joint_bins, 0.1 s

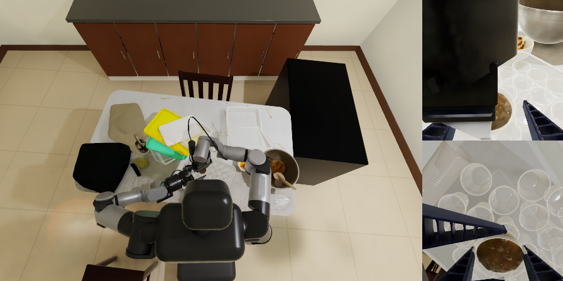R joints -88 -32 71 -90 -87 85 -40, 329 4 118, -4 8 -100, 47 -88 -9, 52. L joints -29 63 -67 -120 -85 10 -38, 320 2 118, 46 -86 -25, -88 -47 0, 69. Camera 5 -23 1271, 41 -3 -91, -2 -100 2

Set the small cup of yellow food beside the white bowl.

128 128 128 128 128 128 128 123 127 129 128 128 129 128 129 172
